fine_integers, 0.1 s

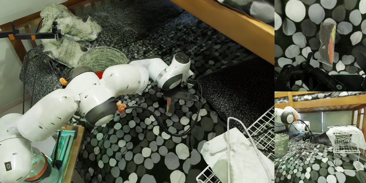R 489 -587 126, 12 1 -99, 9 100 2, 87. Camera -289 -461 1134, 62 6 -78, 9 -100 0
48912,-58707,12563,1305,30181,161,8742

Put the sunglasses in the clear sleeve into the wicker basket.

50275,-59360,8503,1541,29958,-190,8742
